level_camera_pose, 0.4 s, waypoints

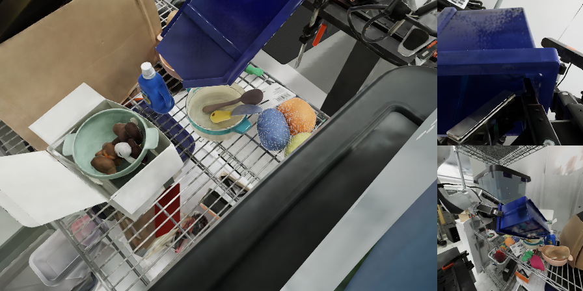R 181 260 486, -65 1 76, 65 -51 56, 15. Camera 546, -1 89 45, 100 1 0
R545565372435501576565449556015

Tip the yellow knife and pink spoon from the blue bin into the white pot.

R549554383445527579569461561000
